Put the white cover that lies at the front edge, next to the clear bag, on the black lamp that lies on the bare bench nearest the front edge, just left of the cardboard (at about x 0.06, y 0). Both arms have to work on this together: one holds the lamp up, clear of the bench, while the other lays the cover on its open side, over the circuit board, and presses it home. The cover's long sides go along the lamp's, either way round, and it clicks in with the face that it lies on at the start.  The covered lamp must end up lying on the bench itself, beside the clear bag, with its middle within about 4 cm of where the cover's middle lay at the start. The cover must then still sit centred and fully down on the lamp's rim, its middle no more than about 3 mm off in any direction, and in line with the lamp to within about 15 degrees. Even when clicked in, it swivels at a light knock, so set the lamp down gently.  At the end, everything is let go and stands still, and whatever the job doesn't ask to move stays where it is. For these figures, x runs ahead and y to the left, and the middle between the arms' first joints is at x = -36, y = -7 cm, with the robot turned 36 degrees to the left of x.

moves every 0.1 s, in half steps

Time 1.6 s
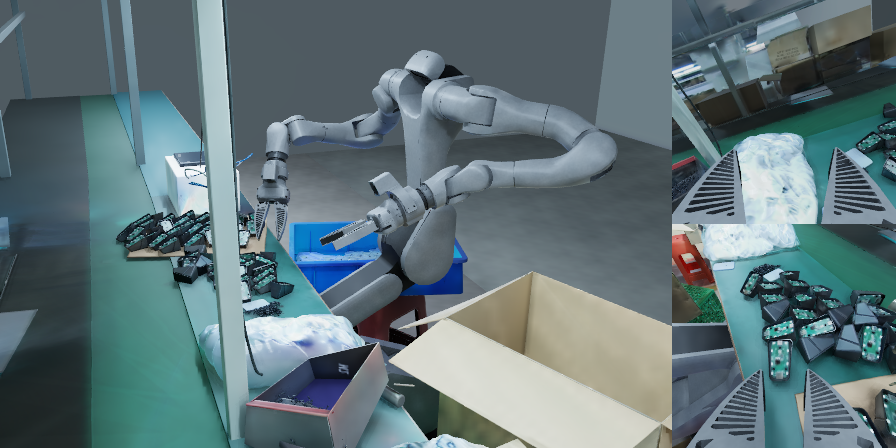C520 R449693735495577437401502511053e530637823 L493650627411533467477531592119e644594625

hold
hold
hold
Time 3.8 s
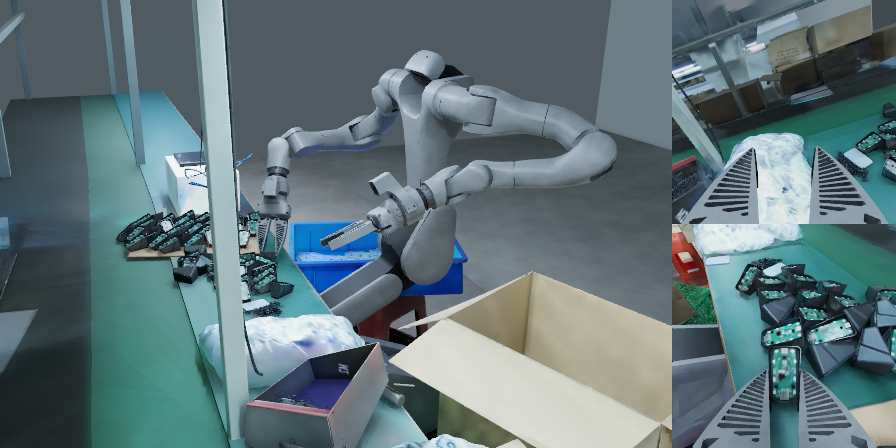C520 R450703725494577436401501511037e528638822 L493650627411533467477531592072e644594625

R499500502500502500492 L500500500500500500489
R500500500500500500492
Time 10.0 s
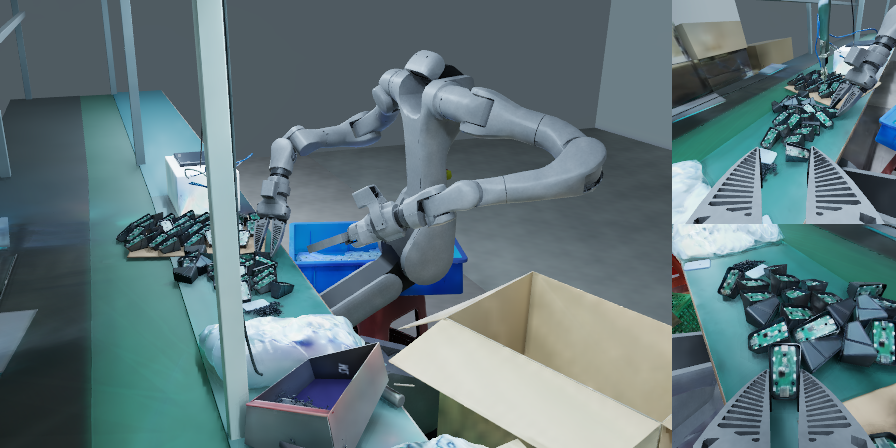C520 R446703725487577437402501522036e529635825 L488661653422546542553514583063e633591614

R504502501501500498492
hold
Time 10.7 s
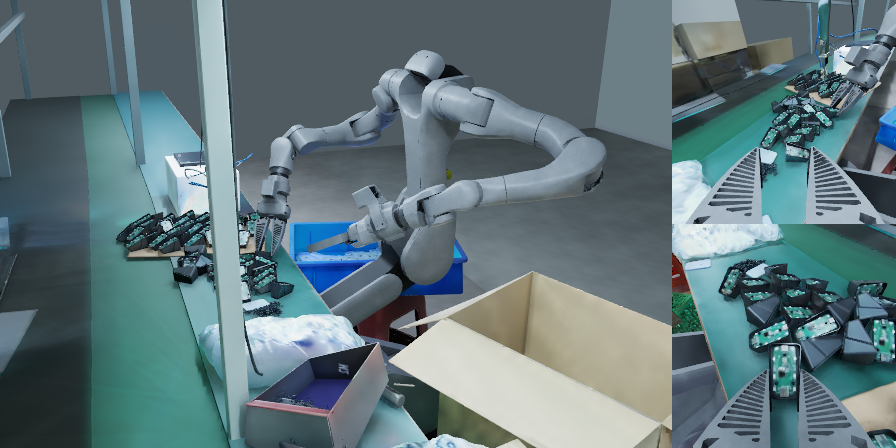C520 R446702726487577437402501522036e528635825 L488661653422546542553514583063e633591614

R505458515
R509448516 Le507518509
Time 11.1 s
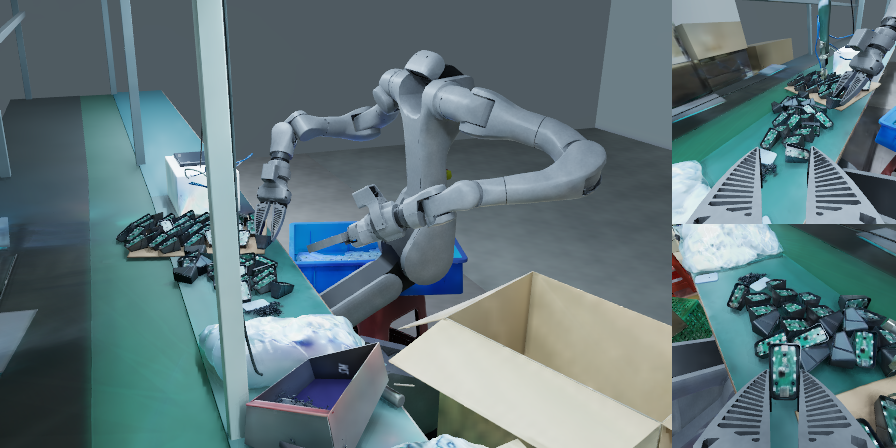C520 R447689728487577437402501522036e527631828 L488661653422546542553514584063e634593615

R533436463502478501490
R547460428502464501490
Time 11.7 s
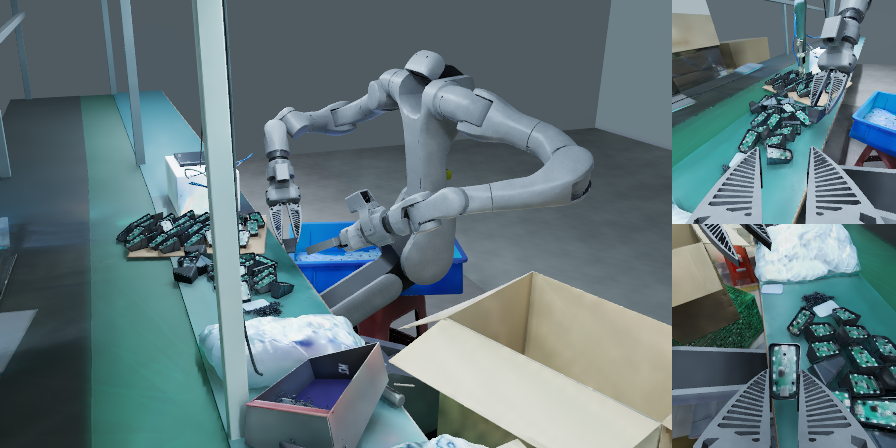C520 R468685705518578439402507480036e505627821 L488666661435547560570506571063e621594606

R511464400496460511490 L460510558506558496500
R512462400494462511490 L456508557506558496500
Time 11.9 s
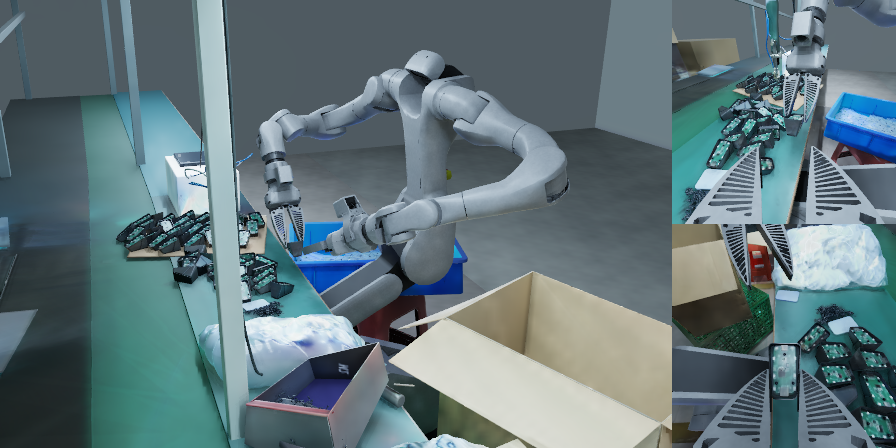C520 R472683696525578442406505466036e497629814 L487669669450546574583500556063e604592598

R508470424495474509490 L451506546499540502500e362516463
R500474447495484507490e456484469 L440502542498528506500e417580487
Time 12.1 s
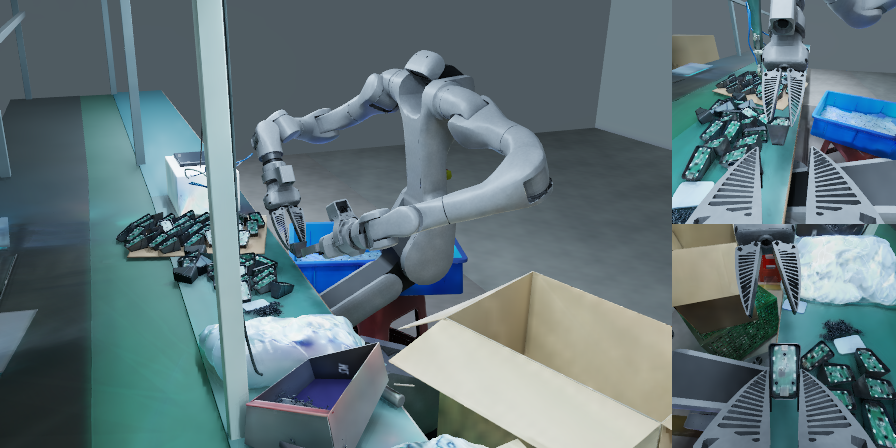C520 R474682690529578444409503458036e492629809 L486672673459546578588498547063e594594596

R499488474497492503490e470474494 L434502548497518508500e443602499
R483484489 L430498558499510508500e453598506
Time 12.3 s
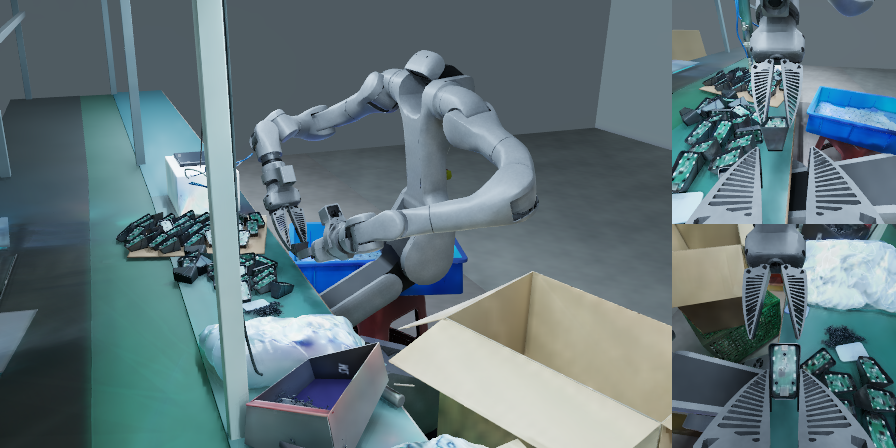C520 R473680688529577444410502457036e489627808 L481676678463547580591499542063e590603596

R491494497 L440482542501502509500
R499496497 L470498532
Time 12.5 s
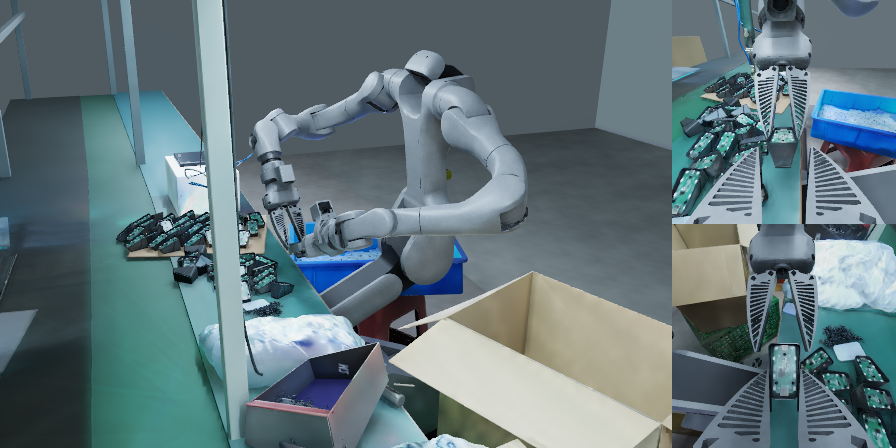C520 R473680688529577444410502457036e489626808 L477675682463546580591500542063e587608596

R499496497e494486506 L485500518
R499498497e492486505 L491494507
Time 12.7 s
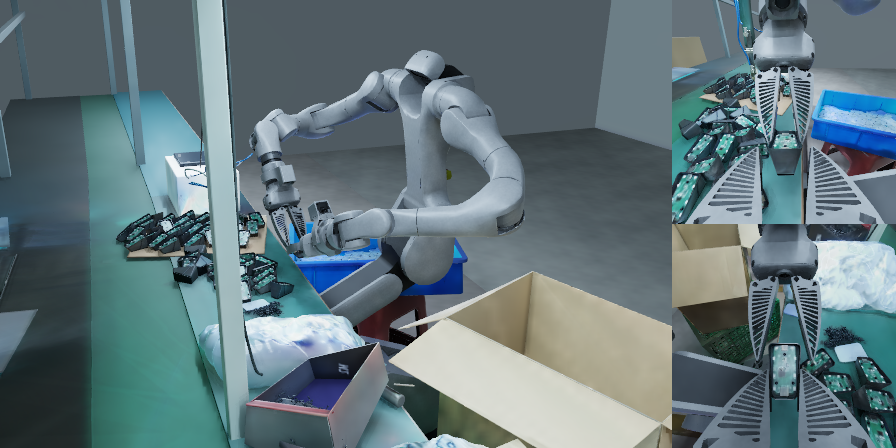C520 R473680688529577443410502457036e489626809 L476675683462546581591501542063e586610597

R494496500 L497498503
hold
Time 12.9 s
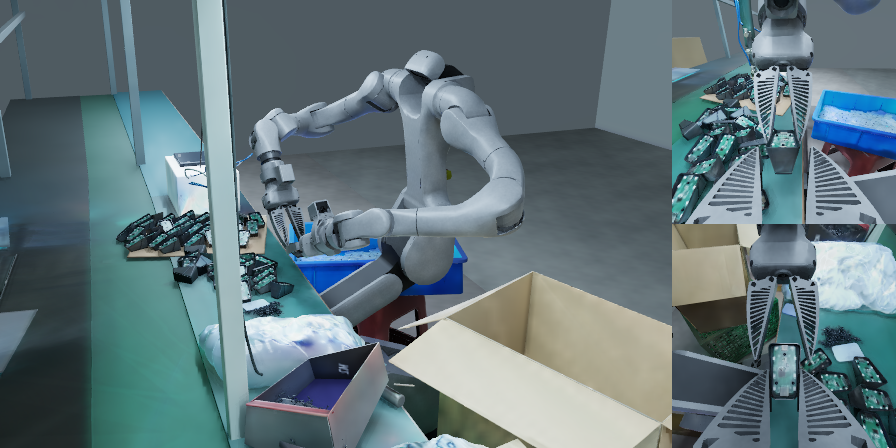C520 R473680688528577443410501457036e488625809 L475675683462546580591501542063e586610597

hold
hold
hold
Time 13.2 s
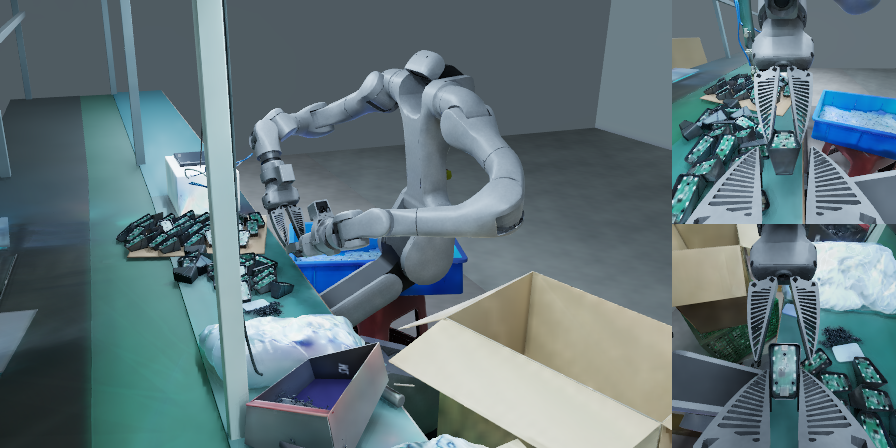C520 R473680688528577443410501457036e488625809 L475675683462546580591501542063e586610597

hold
hold
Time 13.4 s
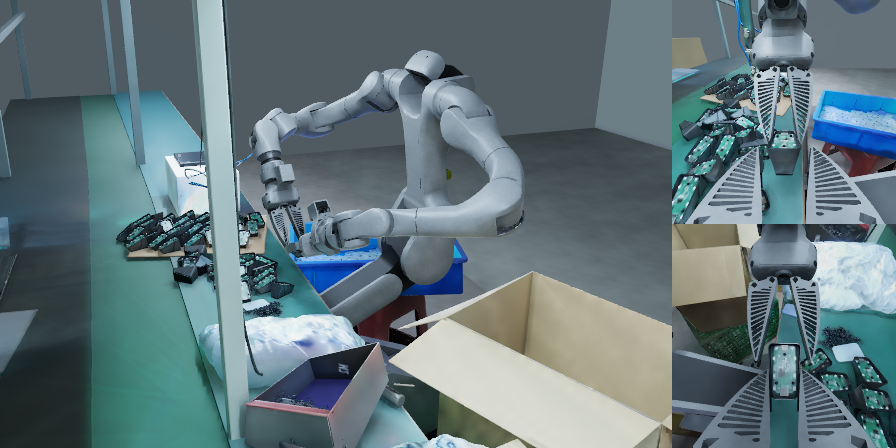C520 R473680688528577443410501457036e488625809 L475675683462546580591501542063e586610597

hold
L502498501500500500460
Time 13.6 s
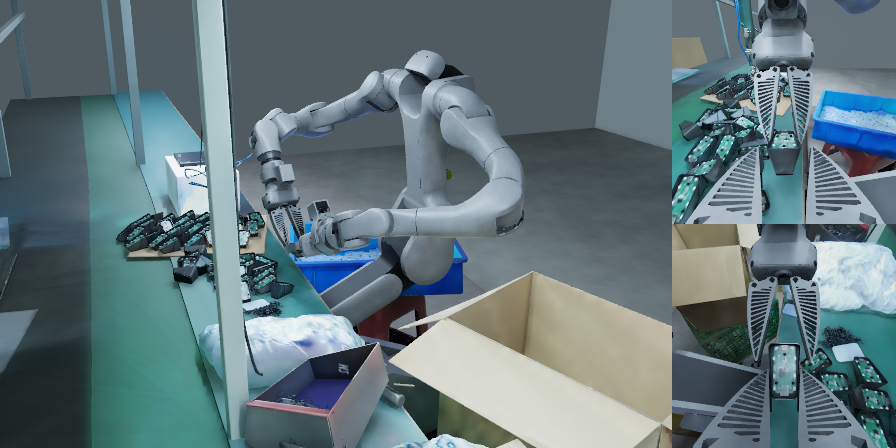C520 R473680688528577443410501457036e488625809 L475675683462546580591501542052e586610597

L502498501500500500460
L500500500500500500460
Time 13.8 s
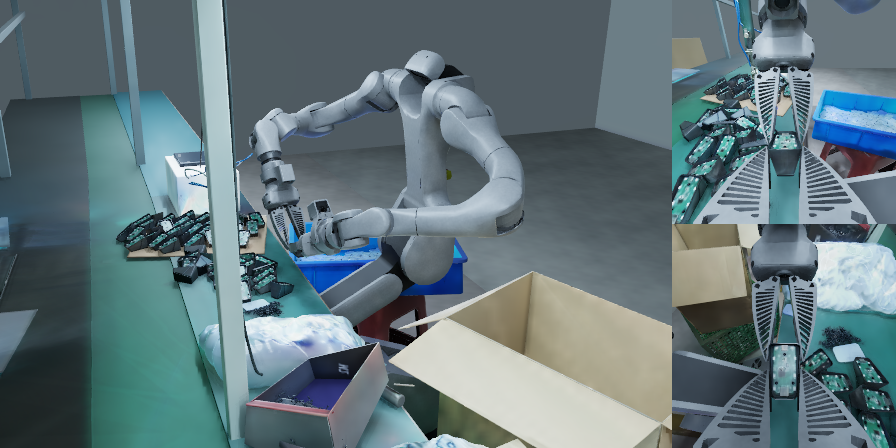C520 R473680688529577443410501456036e488625809 L475675683462546580591501542039e586610597

L502500501500500500462
L502500501500500500462
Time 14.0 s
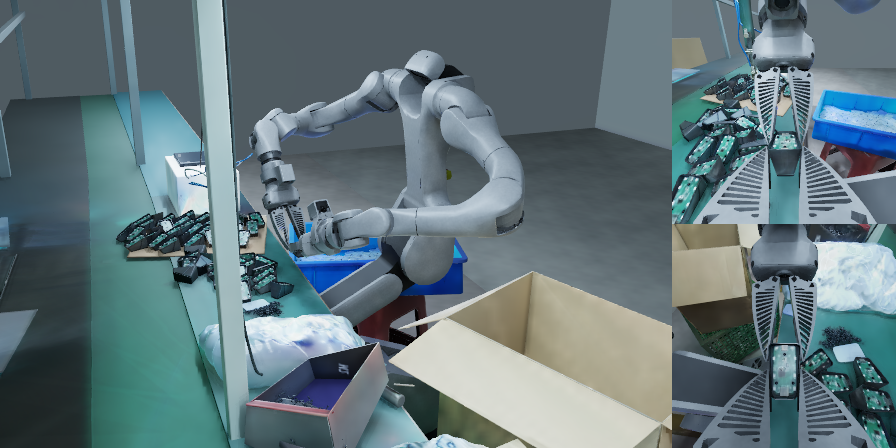C520 R473680688529577443410501456036e488625809 L475675683462546580591501542039e586610597

L502500501500500500462
R498500499500500500539
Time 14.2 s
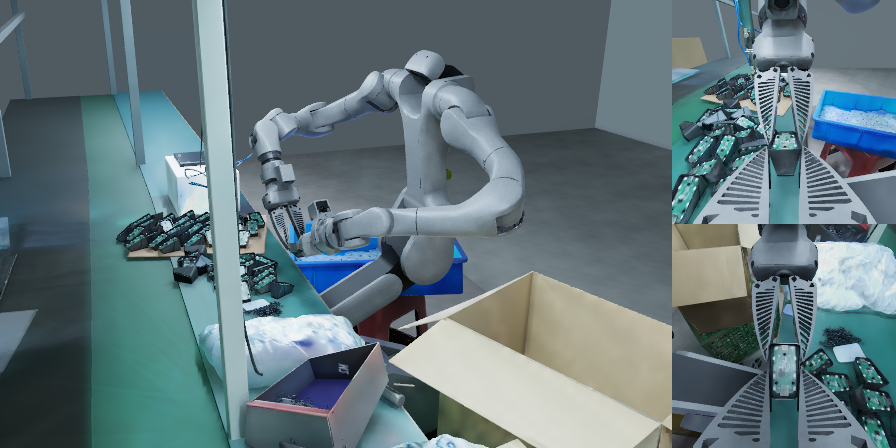C520 R473680688529577443410501456042e488625809 L475675683462546580591501542039e586610597

R498500499500500500539
R498500499500500500525
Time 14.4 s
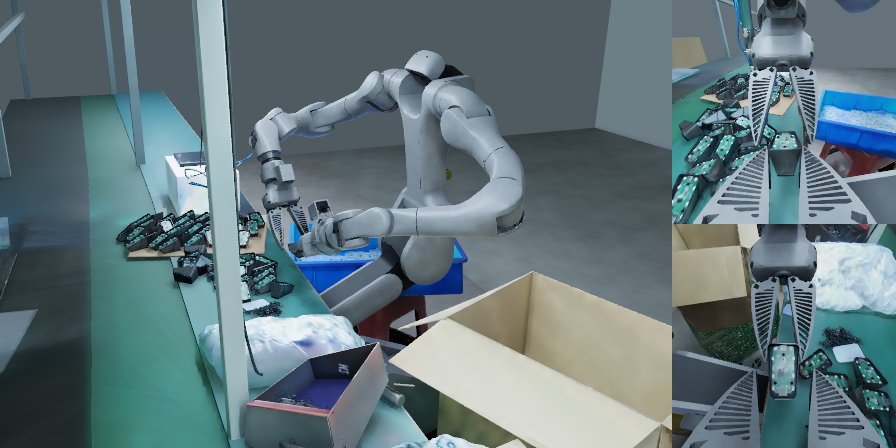C520 R473680688529577443410501456071e488625809 L475675683462546580591501542039e586610597

R500502500500500500505
Re492484505 L506496483
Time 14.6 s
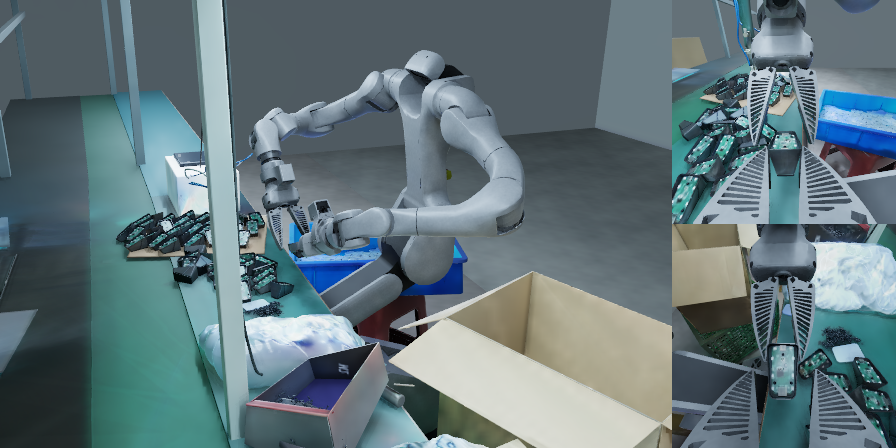C520 R473680688529577443410501456073e488624809 L476675683462546580591501542039e586609597

Re491480507 L515492465
R491494501 L534490423499494502490
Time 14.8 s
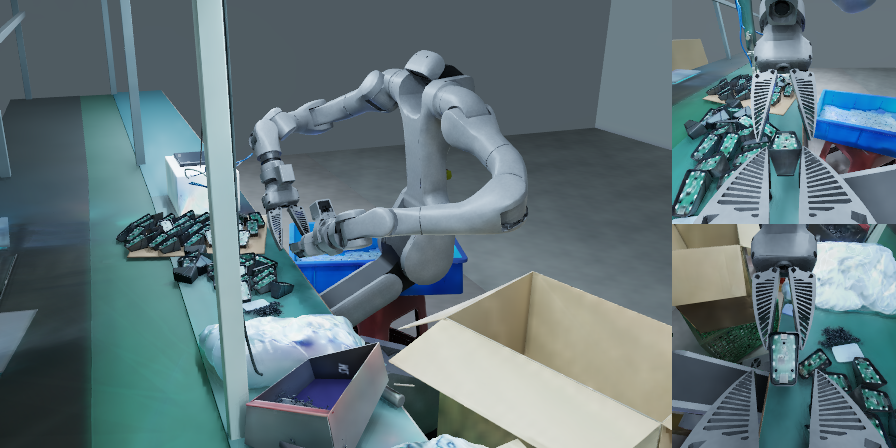C520 R473680688528577443410501456073e487623810 L477672677461545580590503543039e589605596

L549488392499488504490e573444505
R508500484503504499500 L561508377493468508490e636476534
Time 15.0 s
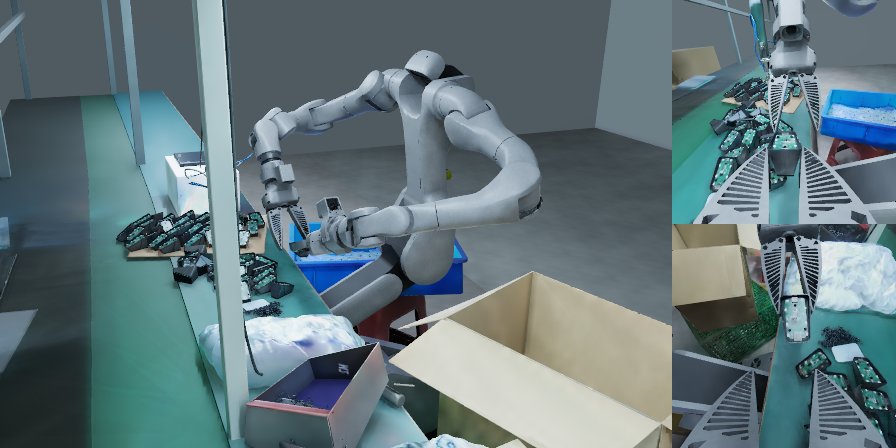C520 R472680687528577443410501457073e487623809 L479668665454545576587509548039e597600597

R513502469504506499500 L567526378496446511490
R528502434506514500500 L569528361494430517490e710518601
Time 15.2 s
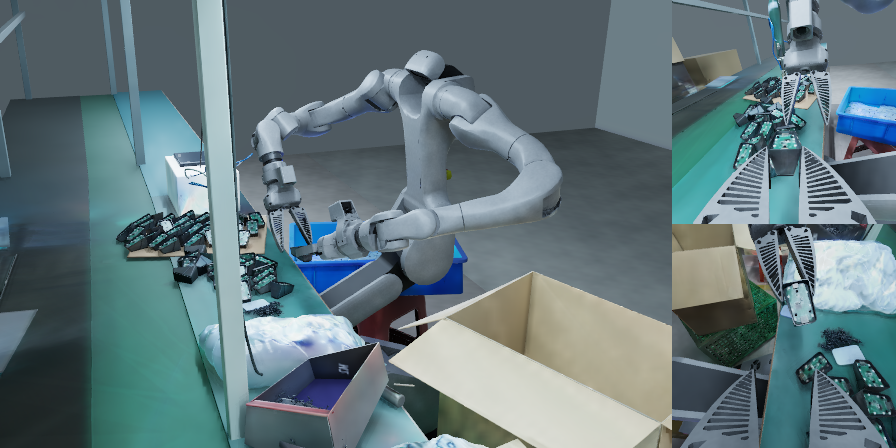C520 R474680683526578444408502460073e486625805 L481668654439543567578516561039e612601603

R536502407509520503500 L575528340493418521490e711516629
R547502392511520504500 L575526344494418521490e675512640
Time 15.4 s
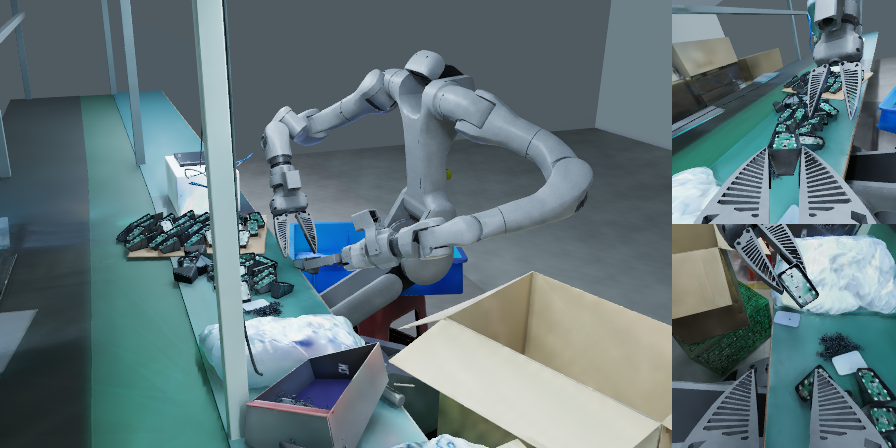C520 R477681673521581445405503468073e483629795 L487670638419538544555525580039e631603615

R546498385511520504500 L564514364494426521490
R548500383511520504500 L543500381494438521490
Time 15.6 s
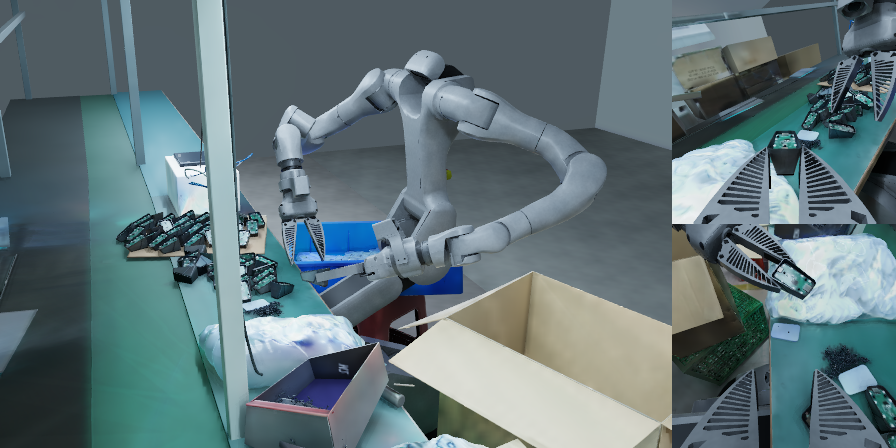C520 R483682662518582445403504474073e480631782 L492671625408532521531530590039e642605627

R535502385514522507500e436434358 L535498398495448519490
R527522382516524510500e458444351 L522496427495464513490
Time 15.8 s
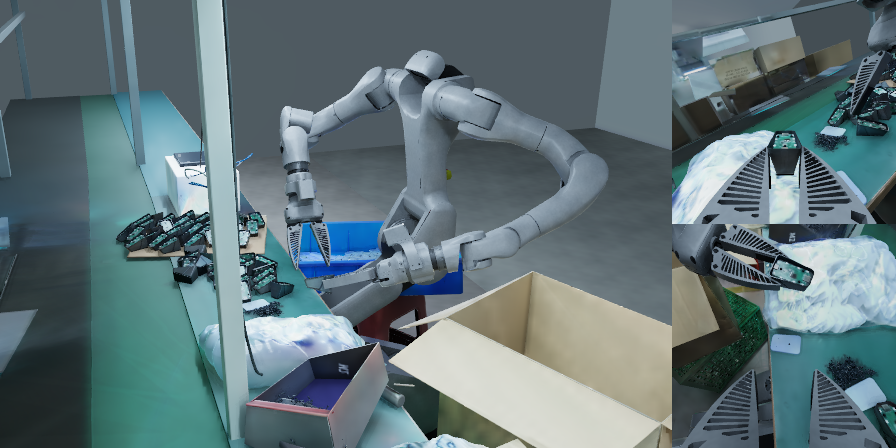C520 R485682654515583446402504479073e476628774 L495671616404527505514533593039e646608635

R532538375517524511500e488468338 L514498454497478508490
R527558389516520510500e503480361 L507498479499490504490
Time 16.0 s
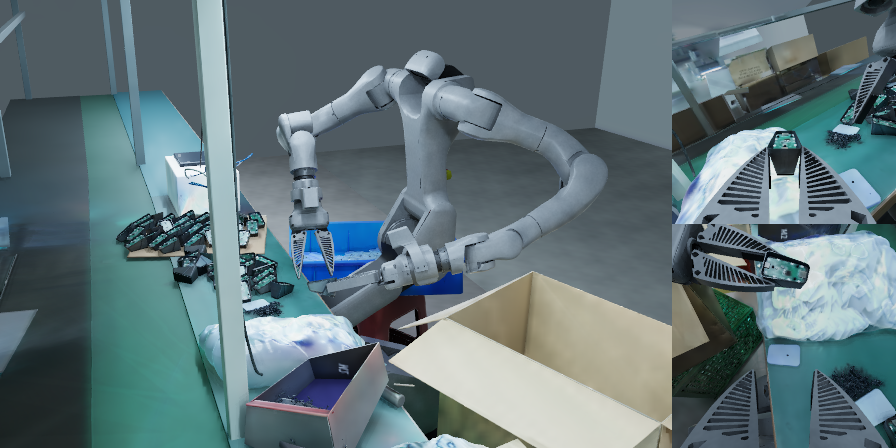C520 R488686645510585449401504486073e475626763 L496670613403525499508534594039e647609638

R524572404512514509500e511488393 L503500492
R509550439505504504500e502486448
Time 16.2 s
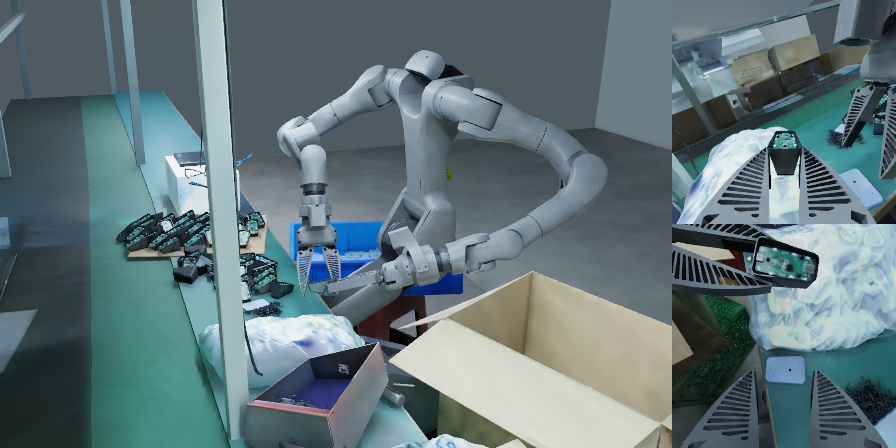C520 R490693636507587451401503490073e477625754 L496670612403525499507534594039e647609638

R499530474
R488516493
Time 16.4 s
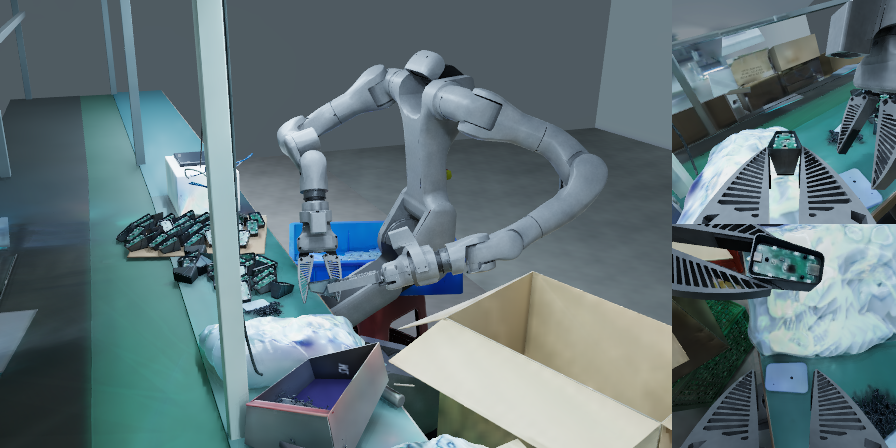C520 R491695633508587451401503490073e477624752 L496671612403525499507534594039e647609638

R493508502
R494506506
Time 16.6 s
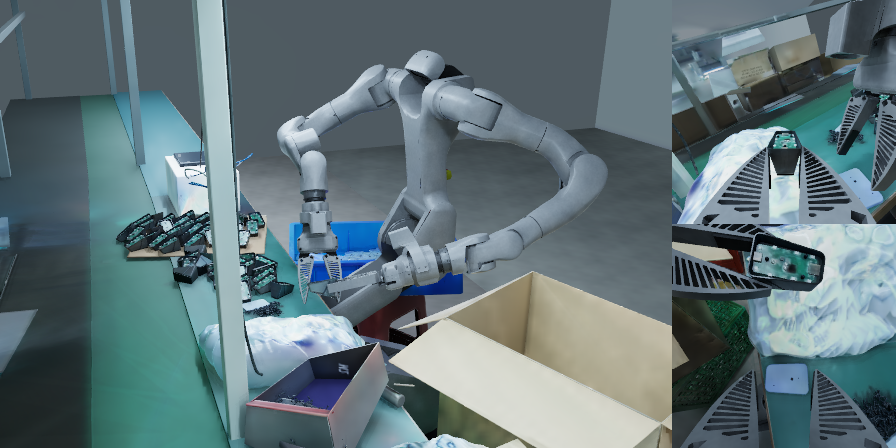C520 R491695633508587451401503490073e477624752 L496671612403524498507534594039e647609638

R494506506
R493506508e491490507
R493506508e491490507
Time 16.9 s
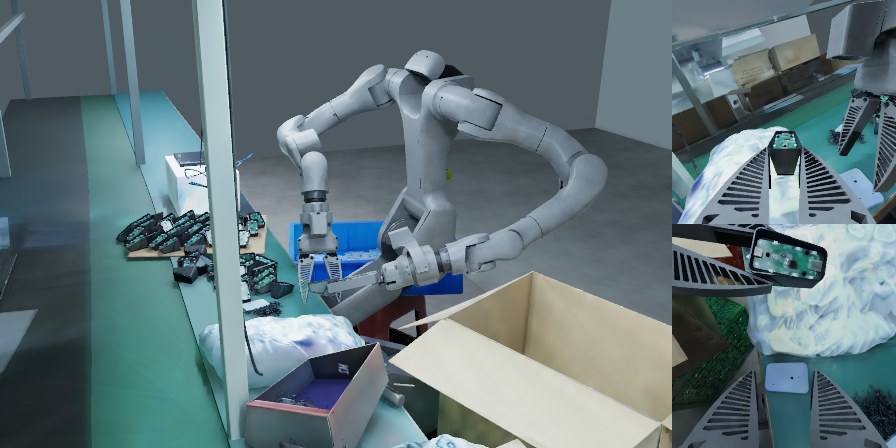C520 R490696633507587451401502490073e476624752 L496670612403524498507534594039e647609638

R492500504
R499502504
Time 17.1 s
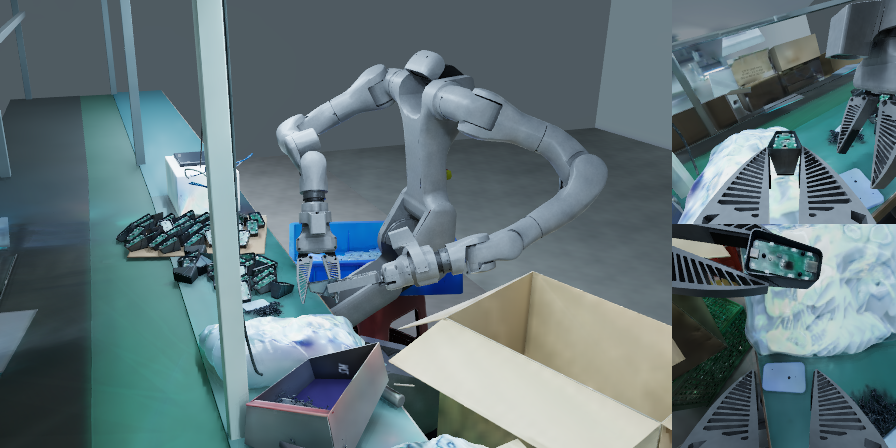C520 R490696633507587451401502490073e476623752 L496670612403524498507534594039e647609638

R501504503
hold
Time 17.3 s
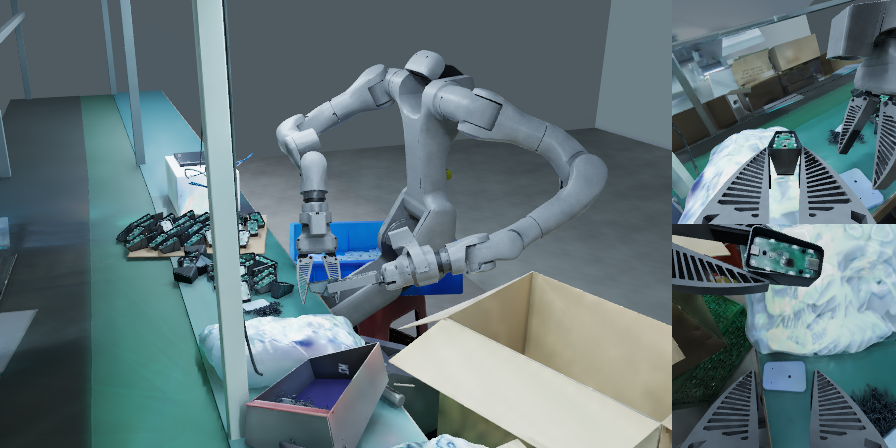C520 R490696634507587452401502490073e476623752 L496670612403524498507534594039e647609638

hold
hold
R502514494499502502500
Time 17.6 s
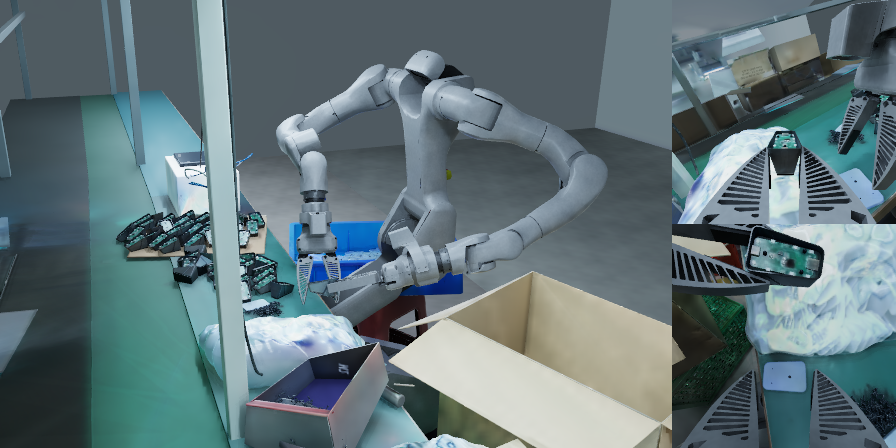C520 R490696633506587451401501490073e476623752 L496670612403524498507534594039e647609638

R504528489
R509540486500502500500
